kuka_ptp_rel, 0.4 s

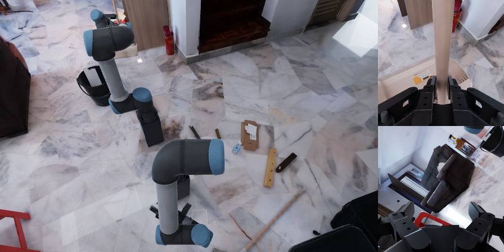R joints -295 -64 128 -54 -150 245, -167 -415 430, -56 82 9, 41 37 -83, 85. L joints -97 -86 107 -144 -113 20, 37 852 619, 45 44 -78, 80 -59 13, 17. Camera -139 -738 1451, 26 54 -80, 90 -44 0

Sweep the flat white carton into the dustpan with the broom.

R: GRIP(85.0)
L: PTP_REL {A1 -0.92, A2 14.64, A3 1.09, A4 -16.43, A5 -5.64, A6 5.38}
L: GRIP(0.0)
